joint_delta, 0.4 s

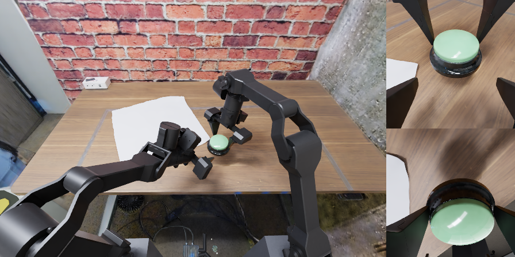R joints 21 126 117 -85 -11 73, 368 -71 112, -14 15 -98, -79 -61 2, 69. L joints -29 83 37 14 22 12, 313 3 117, 50 -70 -50, -81 -59 2, 86. Camera -73 37 642, 69 0 -73, -2 -100 -1

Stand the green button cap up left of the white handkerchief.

R498501502500500501494 L500499498503500500500
